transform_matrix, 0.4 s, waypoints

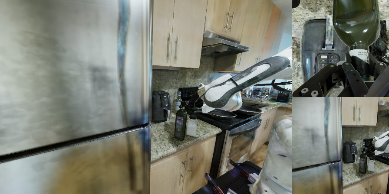R 456 109 267, 75 18 -64, -22 98 2, 30. Camera -58 617 484, 91 -37 -21, -38 -93 0
matrix: -0.625 -0.220 0.749 0.456 -0.128 0.975 0.180 0.109 -0.770 0.016 -0.638 0.267; gripper: 0.030

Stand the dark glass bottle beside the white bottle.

matrix: -0.626 -0.220 0.748 0.456 -0.142 0.976 0.168 0.108 -0.767 -0.001 -0.642 0.263; gripper: 0.000
